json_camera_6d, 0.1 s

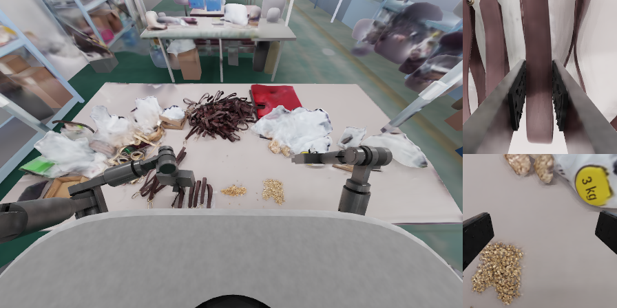R 373 34 769, -2 9 100, 100 1 2, 94. L -275 208 824, -4 69 73, -100 -7 2, 18. Base. Head 0 55. Camera 846, 1 -58 -82
{"right": {"position": [0.373, 0.034, 0.769], "rotation": [0.010, -0.996, 0.088, 1.000, 0.011, 0.017], "gripper": 0.094}, "left": {"position": [-0.275, 0.208, 0.824], "rotation": [-0.069, 0.723, -0.688, -0.997, -0.074, 0.022], "gripper": 0.018}, "base": [0.000, 0.000, 0.000], "head": [0.000, 0.959]}

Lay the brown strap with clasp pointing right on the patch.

{"right": {"position": [0.373, 0.034, 0.769], "rotation": [0.010, -0.996, 0.089, 1.000, 0.012, 0.017], "gripper": 0.094}, "left": {"position": [-0.275, 0.212, 0.833], "rotation": [-0.073, 0.726, -0.684, -0.997, -0.076, 0.025], "gripper": 0.000}, "base": [0.000, 0.000, 0.000], "head": [0.000, 0.959]}
